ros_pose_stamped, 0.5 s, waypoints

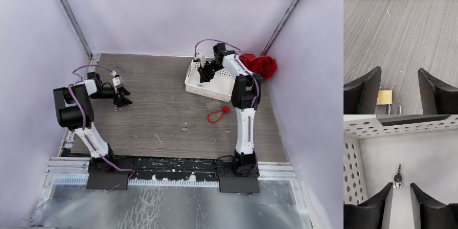R 514 -158 63, 20 58 -79, 93 -36 -2, 27. L 348 246 94, 29 -88 -38, -95 -32 3, 54. Camera -192 26 909, 48 -1 -88, 2 -100 2
right_pose: {position: {x: 0.5139, y: -0.1575, z: 0.0629}, orientation: {x: -0.781, y: -0.532, z: -0.263, w: 0.194}}
right_gripper: {position: 0.0272}
left_pose: {position: {x: 0.3477, y: 0.2461, z: 0.0937}, orientation: {x: 0.681, y: -0.476, z: 0.446, w: 0.333}}
left_gripper: {position: 0.0539}

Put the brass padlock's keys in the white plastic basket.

right_pose: {position: {x: 0.5124, y: -0.1566, z: 0.1071}, orientation: {x: -0.779, y: -0.533, z: -0.268, w: 0.194}}
right_gripper: {position: 0.0278}
left_pose: {position: {x: 0.3102, y: 0.1706, z: 0.0879}, orientation: {x: 0.700, y: -0.490, z: 0.420, w: 0.306}}
left_gripper: {position: 0.0467}
